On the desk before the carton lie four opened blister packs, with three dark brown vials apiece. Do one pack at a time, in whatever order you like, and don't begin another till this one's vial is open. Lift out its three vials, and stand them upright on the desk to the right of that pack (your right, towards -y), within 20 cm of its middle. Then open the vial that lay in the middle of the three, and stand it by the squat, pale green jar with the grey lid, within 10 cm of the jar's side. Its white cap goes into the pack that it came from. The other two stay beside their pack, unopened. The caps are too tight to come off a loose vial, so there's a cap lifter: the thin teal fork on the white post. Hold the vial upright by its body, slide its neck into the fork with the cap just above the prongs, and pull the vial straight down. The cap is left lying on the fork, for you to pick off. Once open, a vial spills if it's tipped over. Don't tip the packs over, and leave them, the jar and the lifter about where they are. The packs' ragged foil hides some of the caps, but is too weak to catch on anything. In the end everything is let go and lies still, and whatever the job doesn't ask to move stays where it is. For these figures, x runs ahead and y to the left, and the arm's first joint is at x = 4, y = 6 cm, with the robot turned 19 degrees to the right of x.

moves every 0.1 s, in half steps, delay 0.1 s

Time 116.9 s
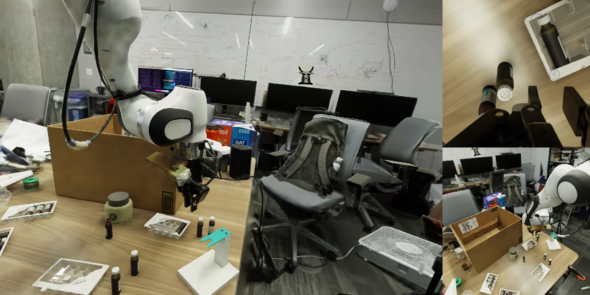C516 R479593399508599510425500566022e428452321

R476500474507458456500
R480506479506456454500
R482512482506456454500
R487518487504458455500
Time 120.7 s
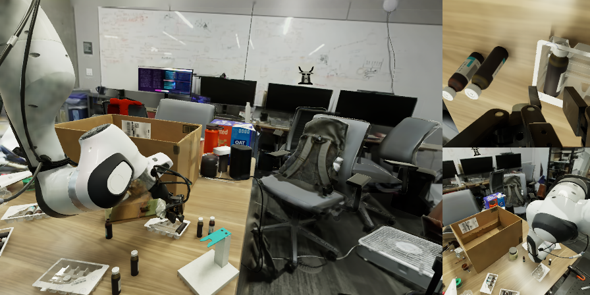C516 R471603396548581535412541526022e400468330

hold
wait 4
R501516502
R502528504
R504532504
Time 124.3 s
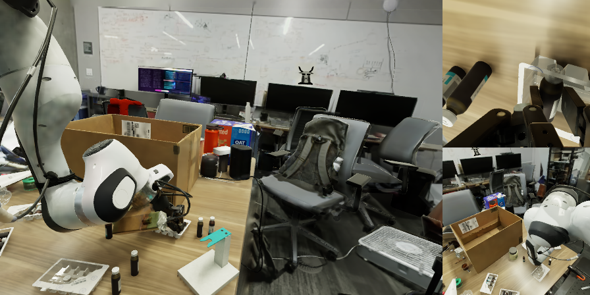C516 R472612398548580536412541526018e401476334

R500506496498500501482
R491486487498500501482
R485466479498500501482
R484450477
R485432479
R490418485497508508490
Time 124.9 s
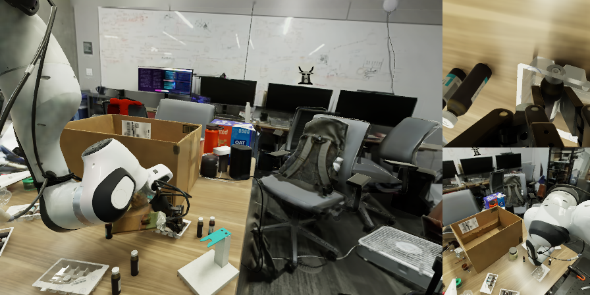C516 R471611397547580536412540526017e401474334

R496412487496514515490
R501414488493524526490
R504420489491530536490
R507426492492536542490
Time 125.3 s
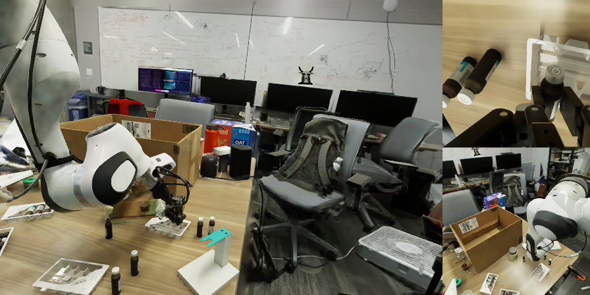C516 R471603398545584531412535532017e403466330

R509432496494538546490
R508438503494538546490
R507444505495538547490
R506450508494538546490
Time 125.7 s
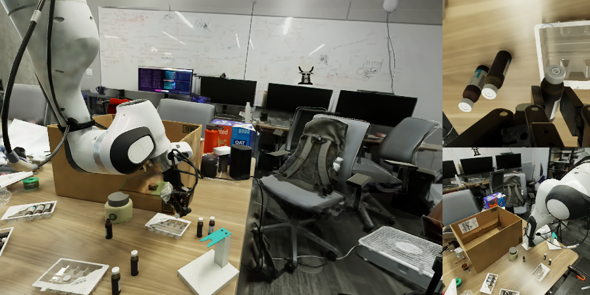C516 R475596398532593520414519547017e414455324

R507454510496538545490
R508458512496538545490
R509462513496538545490
R510466515496538545490
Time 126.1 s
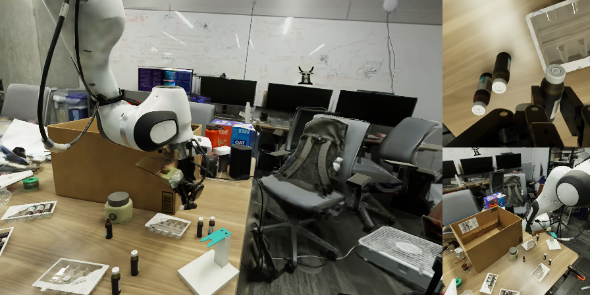C516 R478592400515598513423503563017e425450320

R512468519496538545490
R513472521494538546490
R515476521494538546490
R517484525493538544490
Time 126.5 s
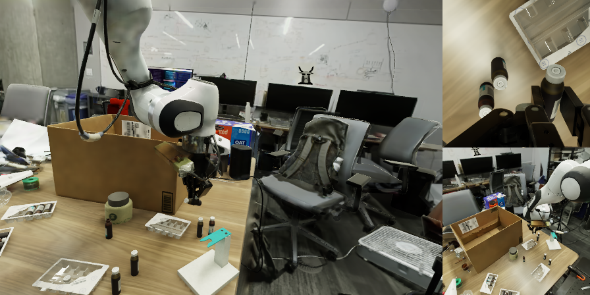C516 R481588402495599510437489577017e433451319

R520490526495538543490
R521496528495538543490
R521500528493538544490
R521502530493538544490
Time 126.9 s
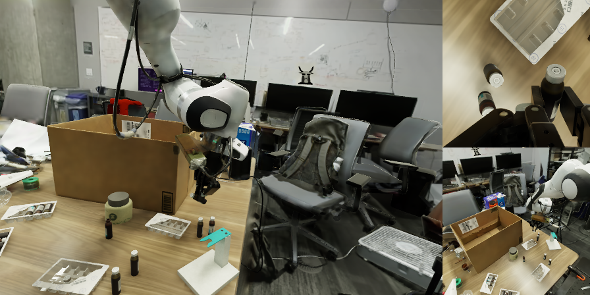C516 R485586404476597510457480588017e441455320

R522502531492538542490
R521504532492536542490
R521504532493536544490
R521506532493538544490
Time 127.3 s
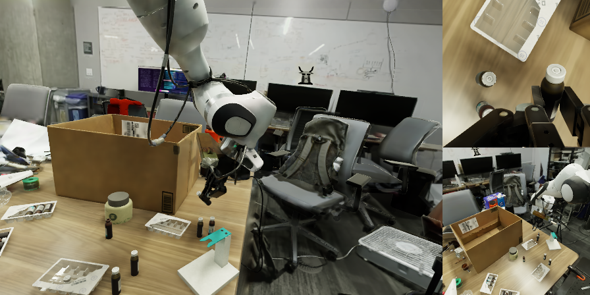C516 R490587407459590514479476595017e450462322

R522508531493538544490
R521512530493538544490
R520514530493536544490
R518516531493536544490
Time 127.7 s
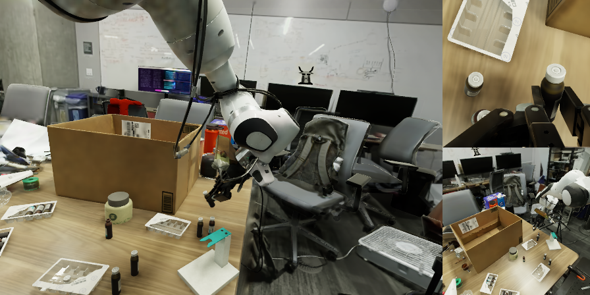C516 R494590410444580521503477597017e459472323

R517518530491536545490
R514520529491536545490
R514520529491536545490
R513522527493536544490
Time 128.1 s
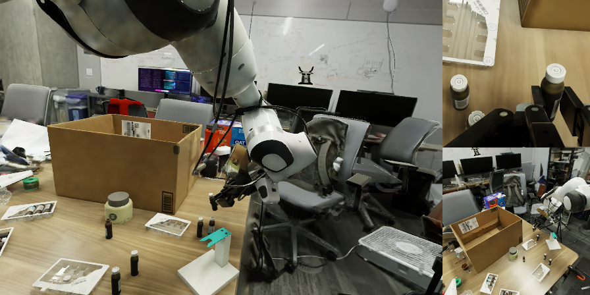C516 R497594412434568531527483595017e468482322

R513524525493536544490
R509528522491534545490
R506530521491534545490
R502530517494524532490
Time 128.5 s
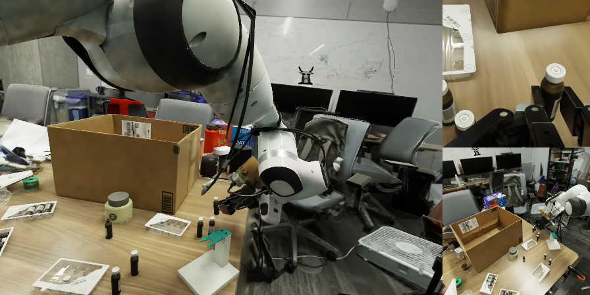C516 R501599415428554543547493588017e474493319

R496528515495512521490
R493516513497504513490
R488508513497500508490
R487504511498498505490
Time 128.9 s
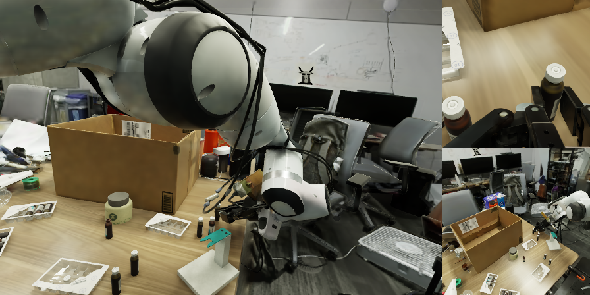C516 R502605415427548549555498583017e477501318

R488504508498498505490
R489504505496498504490
R489504505496498504490
R490508503496498504490
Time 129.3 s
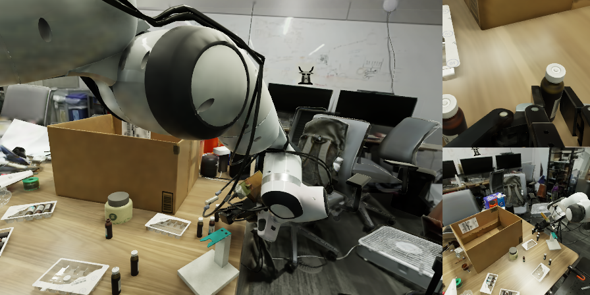C516 R502606416427547549555498583017e477503318

R489512501
R489516501
R488516499
R488516499
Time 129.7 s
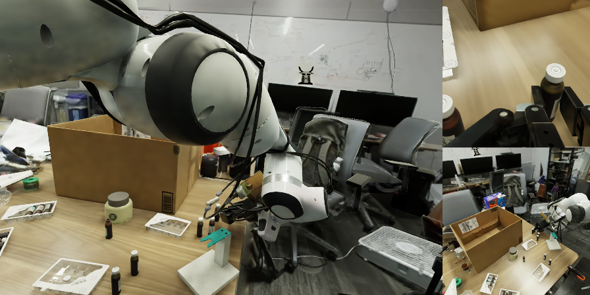C516 R502606417427547550555499583017e477505318

R487516497
R487516497
R487516497
R487516497
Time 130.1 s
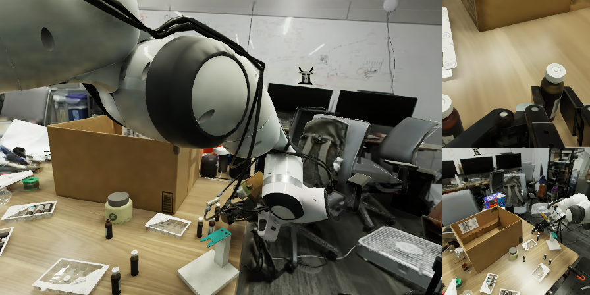C516 R502606417426546550555499583017e477505317

R489516496
R489516496
R489516496
R489516496
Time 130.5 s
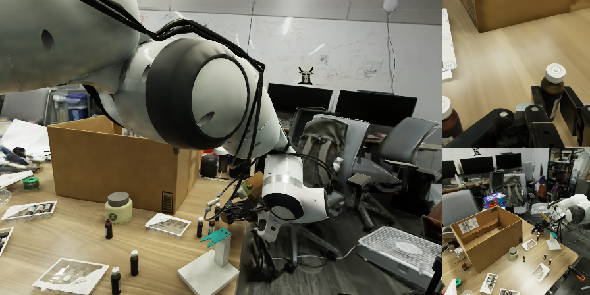C516 R502606417426546550555499583017e477506317

R492514497496498500515
R495510498496498500515
R497506499496498500515
R501500502496498500509
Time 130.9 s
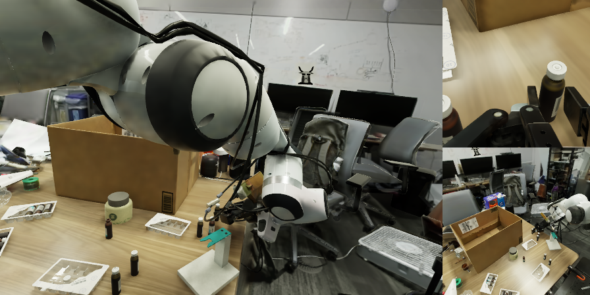C516 R502607417426546550555499583027e477506317

R518480491
R531462482
R534434470495494498500
R529412463494492496500
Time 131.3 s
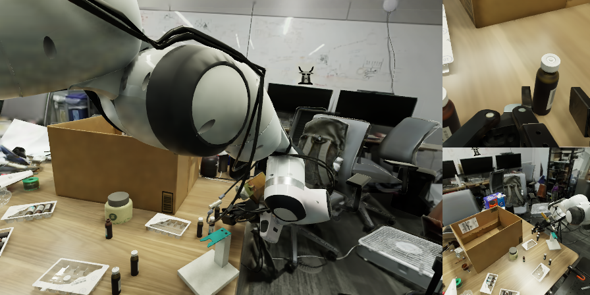C516 R505606417427546550556499583032e478506317

R509388442489486492505
R491372424487480488505
R473416406484476486500
R462464398484476486500
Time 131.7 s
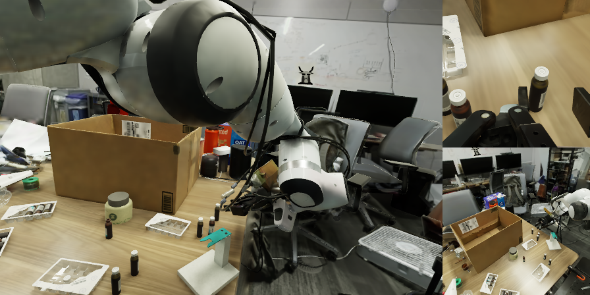C516 R510594411426549547552498585037e479498315

R456508399486476485500
R458520420490482489500
R466530441493486490500
R477530458496488491500
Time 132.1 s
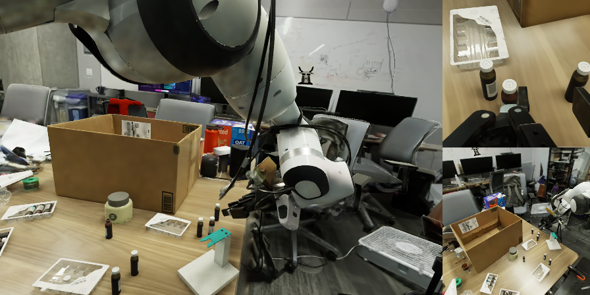C516 R507594401425555538545500589037e477489315

R483528466495490489500
R486526471495490489500
R488526477496490491500
R489524479496490491500
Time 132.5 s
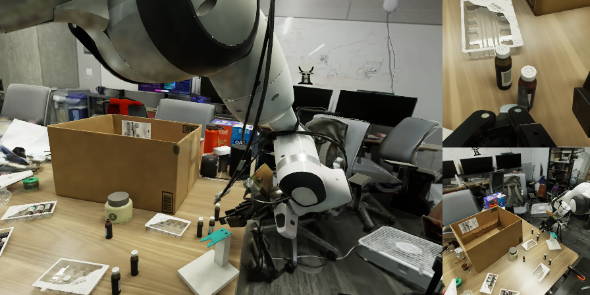C516 R505598398425556536544500590037e477489315

R492522479496490491500
R493522481496490491500
R494520483496490491500
R496520484496490491500
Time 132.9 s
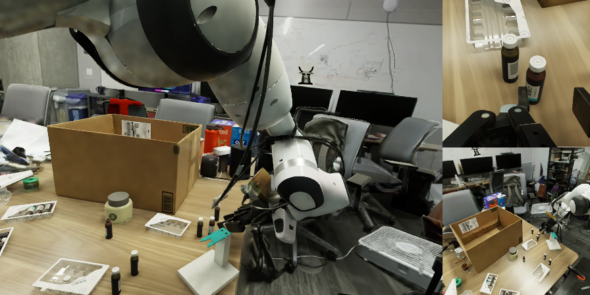C516 R505602396425557535543501590037e477490315

R497514486496492491500
R498508487496492493500
R497504490496492493500
R497500490496492493500
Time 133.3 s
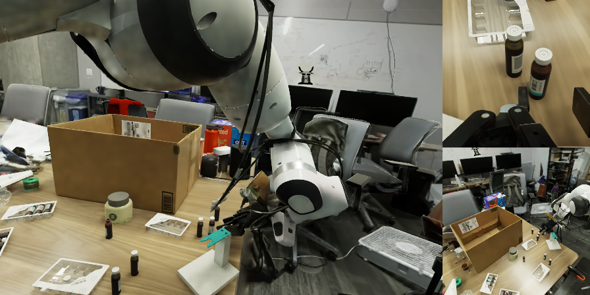C516 R504604396426557534542501591037e477491316

R497500490498492492500
R497500490498492492500
R498498492497494495500
R497496495498496496500
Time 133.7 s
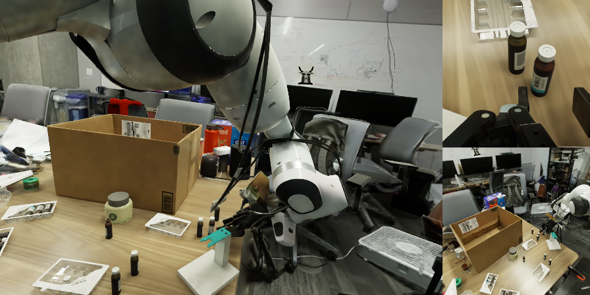C516 R504604395426559533541501591037e477491316

R498494496
R501492497
R501494497
R498496496
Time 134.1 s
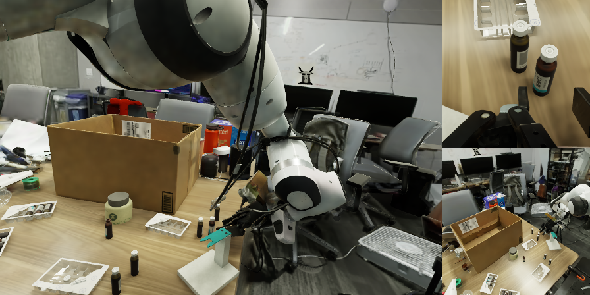C516 R504604395426560531539501592037e476491317

R496498497
R496498497
R496498497
hold
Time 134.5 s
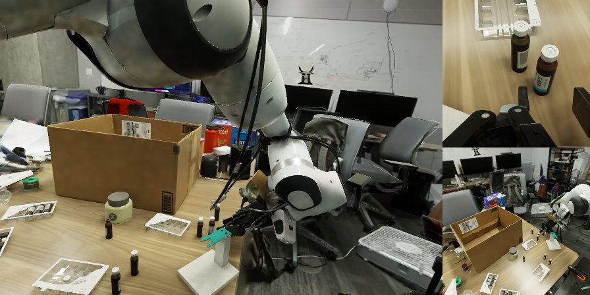C516 R504604395426560531539501592037e476490317

hold
hold
hold
hold
